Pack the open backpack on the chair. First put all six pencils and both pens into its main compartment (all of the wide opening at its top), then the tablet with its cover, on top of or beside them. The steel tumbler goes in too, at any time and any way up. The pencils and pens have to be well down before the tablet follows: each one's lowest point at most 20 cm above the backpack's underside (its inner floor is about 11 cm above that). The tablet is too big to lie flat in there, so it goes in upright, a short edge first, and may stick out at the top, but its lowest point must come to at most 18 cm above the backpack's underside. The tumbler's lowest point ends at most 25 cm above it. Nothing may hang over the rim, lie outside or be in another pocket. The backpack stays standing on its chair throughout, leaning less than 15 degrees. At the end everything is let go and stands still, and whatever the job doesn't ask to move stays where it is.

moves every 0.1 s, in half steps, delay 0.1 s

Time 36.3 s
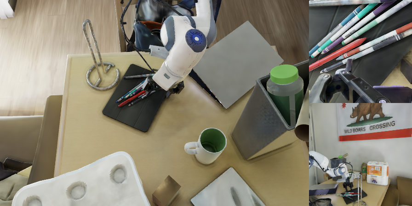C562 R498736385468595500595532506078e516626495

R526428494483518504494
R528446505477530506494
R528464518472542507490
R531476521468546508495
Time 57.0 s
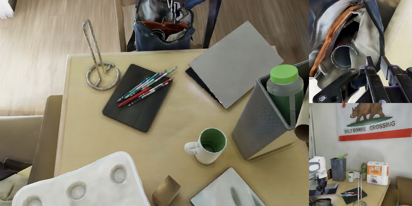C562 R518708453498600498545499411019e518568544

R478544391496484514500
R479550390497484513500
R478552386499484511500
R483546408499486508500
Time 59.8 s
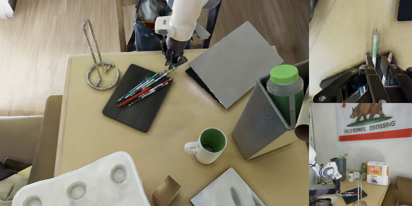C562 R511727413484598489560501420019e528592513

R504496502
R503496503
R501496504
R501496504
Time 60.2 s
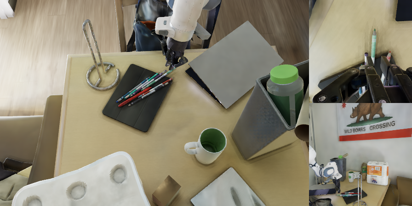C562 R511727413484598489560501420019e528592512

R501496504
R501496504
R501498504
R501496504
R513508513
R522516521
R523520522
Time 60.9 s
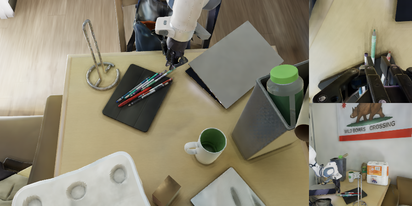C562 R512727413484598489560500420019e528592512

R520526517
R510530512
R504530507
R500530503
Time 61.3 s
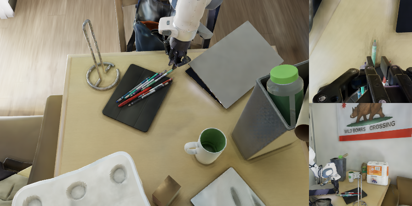C562 R514729415485598489561501421019e529593513

R500532500
R502530499
R502528499
R502526496
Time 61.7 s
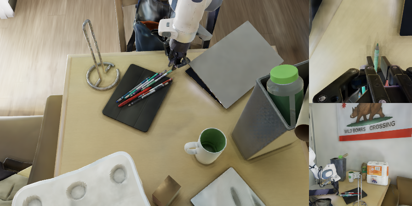C562 R514732416485598489561501421019e530594512

R502524496
R502522496
R501518494
R501516494
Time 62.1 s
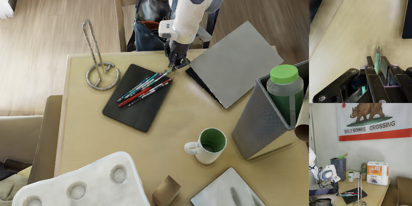C562 R514734416485598489561501421019e530595511

R501512494
R501512494
R501512494
R501512494
R501510494
R501508494
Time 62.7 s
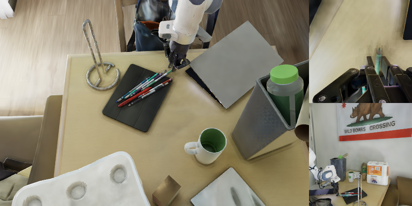C562 R514735416485598489561501421019e530595511

R501504494
R501502494
R499500496
hold
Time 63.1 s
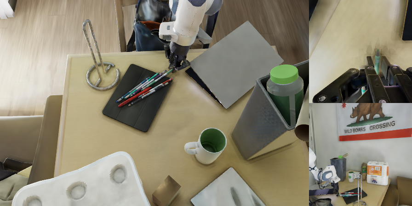C562 R515736416484598489560500420019e530596510

hold
hold
hold
hold
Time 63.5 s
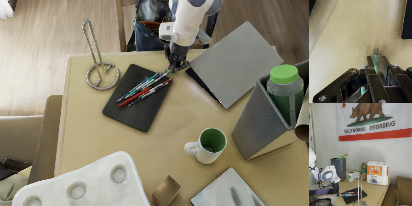C562 R515736415484598489559500419019e530597510

hold
R500498503500498500481
R500498503500498500481
R500498503500498500484
R498498501500498500493
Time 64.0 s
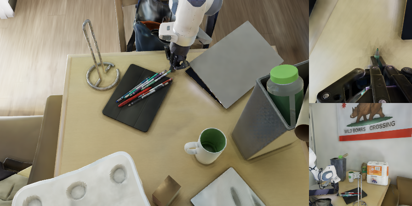C562 R515736415485598489559500419006e530597510

R498498501500498500494
R498498501500498500494
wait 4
R498480501
R498464501
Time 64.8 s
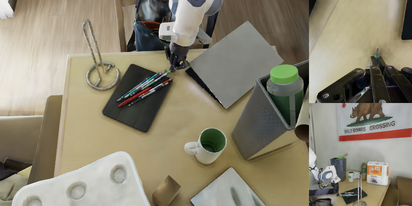C562 R515736415485598489559500420006e530596510

R500436510503502500494
R502412522
R503412554510512500494
R504418583516520500494
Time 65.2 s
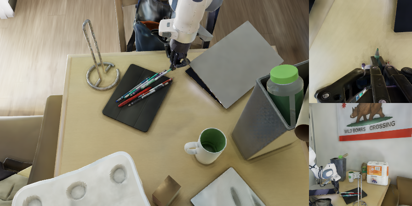C562 R515729414485598488560499420006e529593512

R509430605518526500494
R513440613518530500494
R515444615518530500494
R513446616518532500494
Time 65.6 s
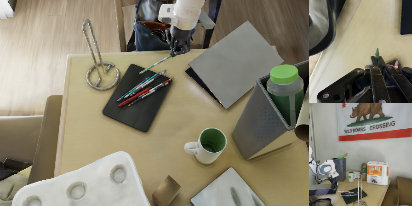C562 R515720424486599496552504415006e528584520

R510458590514526501494
R509456589514526501494
R510454593514528501494
R509452596516528500494
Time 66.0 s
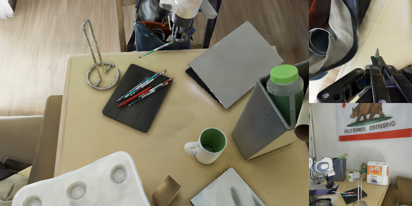C562 R516714436486599505543510410006e527578527

R509458583513524500494
R508460576511522501494
R508466569510522502494
R510470565510520502494
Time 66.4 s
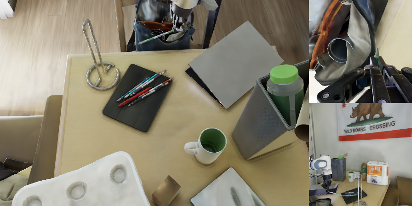C562 R517709446488599511535515407006e525574533

R509474558508518501494
R508476550508516501494
R507478543507514502494
R506480539507514502494
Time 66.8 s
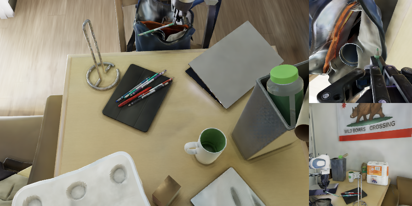C562 R518706452489598515530518406006e523571537

R508482538507514502494
R507482536507514502494
R507482536507512502494
R506486529504510502494
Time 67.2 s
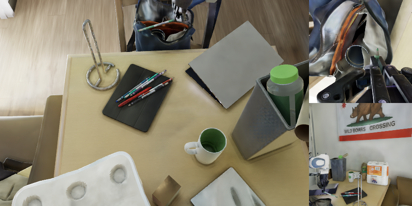C562 R518705455490598517526520406006e522570539

R506488523504510502494
R507490521503508503494
R505492519503508503494
R506492516503508503494
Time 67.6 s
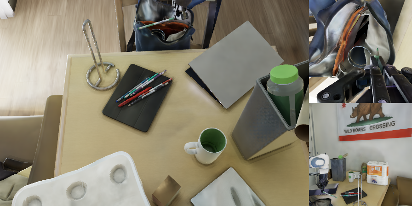C562 R518704456490598518525520405006e522569540

R506492516504508502494
R505492512503506500494
R504494507
R501496504
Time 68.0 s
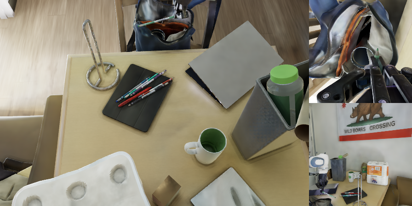C562 R519703458489598519523521405006e522569541

hold
hold
hold
hold
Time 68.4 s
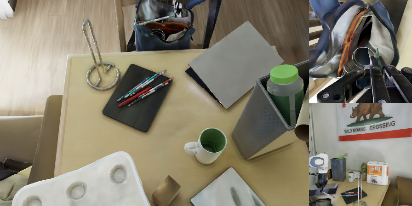C562 R518703458490598520522521405006e522569542

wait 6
R506496529506510501494
R509488558512520498494
R510484572514524499494
R513492585513528494494
R514504592514532491494
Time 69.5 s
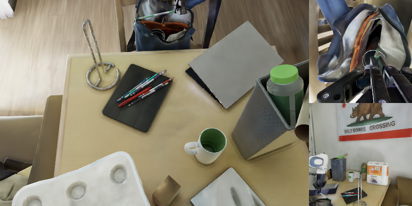C562 R519702465491596526514527405006e521568544

R510508572511526491494
R505536553504522486494
R502558534497518481494
R498564520495516481494
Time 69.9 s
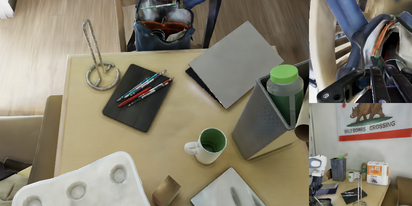C562 R521704475498595532505532405006e519567547

R492582509491510479494
R487594497488506476494
R487606490485504476494
R485586489489502483494
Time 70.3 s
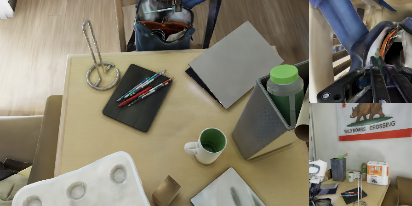C562 R523713479512595530500530405006e519567544

R485588489489502483494
R490592488488502482494
R490602488484502477494
R484584490487500485494
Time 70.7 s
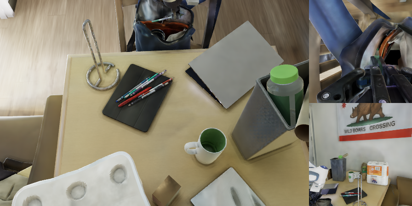C562 R523726478525594523500524403006e521572535

R481590493490500488494
R484592487490500488494
R490596482489500486494
R488584482490500490494
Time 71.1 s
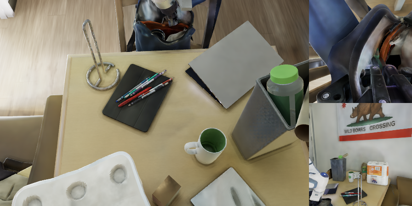C562 R523737479534592519500520402006e521578526

R486580480493498495494
R486570480494498499494
R490564482
R491560486
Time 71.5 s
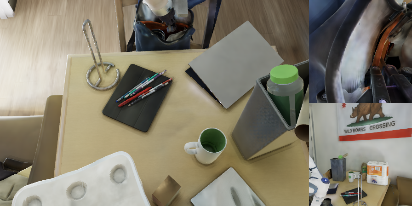C562 R522745478538591516499518402006e520583519

R491554489
R490548488
R489542486
R489540486
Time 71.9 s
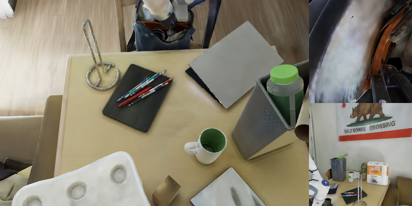C562 R523751478537591517500518402006e520588515

R487540487
R488538489
R488532489
R490526490
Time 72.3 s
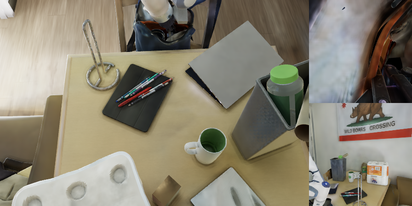C562 R522754478537591517500518402006e520590513

R490520490
R490518490
R488518492
R488518492
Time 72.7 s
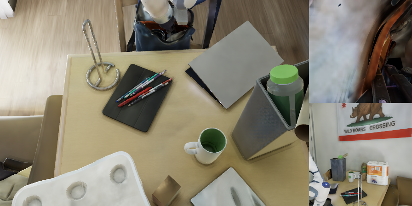C562 R522755477537591517500518402006e520591512

R489516493
R492512496
R497508497
R500502497
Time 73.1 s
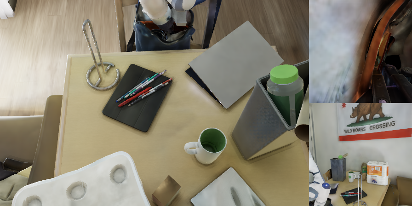C562 R521757477537592515500517401006e519592511

hold
hold
hold
R500496503
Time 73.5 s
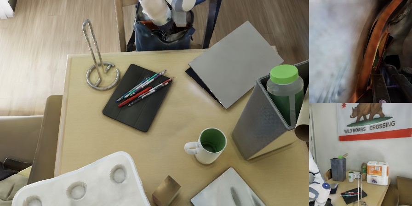C562 R521757476537592515501516401006e519593511

R500496503
R500496503
R500496503
R500496503
R500496503
R500496503500500500514
R500496503500500500513
R500496503500500500512
R500496503
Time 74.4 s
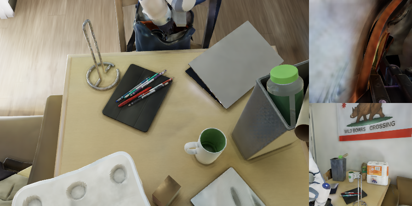C562 R521757476537592515501516401017e519593511

R500496503
hold
hold
hold
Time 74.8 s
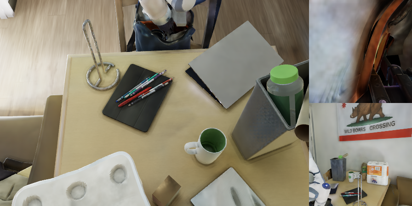C562 R521757476537592515501516401019e519592511

hold
hold
hold
R496458498
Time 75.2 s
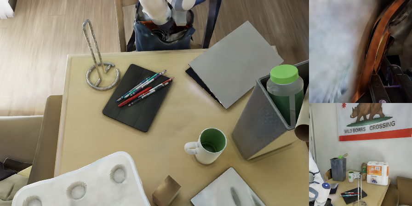C562 R521756476537592515500516401019e519591512

R495412497
R495372497
R498346501
R503348503500494503500
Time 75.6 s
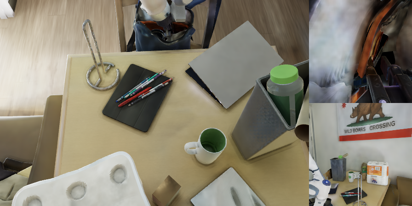C562 R519747474536592514501514401019e519586517

R504360505499490508500
R504386502496484517500
R503410497494480524500
R502428490490474529500
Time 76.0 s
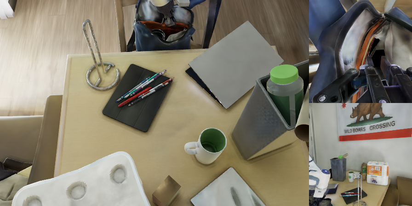C562 R518728472531594512507511401019e518574532

R497440484484472534500
R495446478482472535500
R495448475481472537500
R493446472481470537500
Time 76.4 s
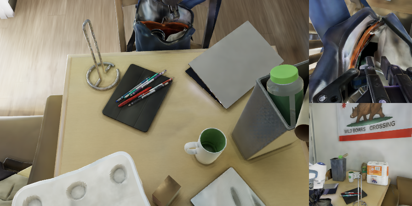C562 R519719469515599509521505402019e518568542

R493446470480470535500
R489450462478472533500
R489456455480474532500
R483470442481476531500
